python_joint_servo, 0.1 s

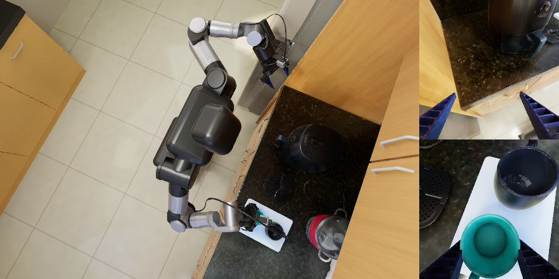R joints -19 -42 -1 -128 -42 92 -74, 424 -256 54, 59 16 -79, 26 -97 0, 69. L joints 65 50 70 -130 125 52 137, 247 421 200, 77 -29 -57, -38 -93 -3, 103. Camera 129 -209 1353, -8 17 -98, 91 41 0
right.servo_j([-0.337, -0.726, -0.016, -2.237, -0.733, 1.603, -1.283])
right.gripper.move(0.069)
left.servo_j([1.135, 0.868, 1.224, -2.269, 2.183, 0.906, 2.383])
left.gripper.move(0.103)

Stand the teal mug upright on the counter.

right.servo_j([-0.368, -0.746, -0.049, -2.256, -0.773, 1.644, -1.271])
right.gripper.move(0.062)
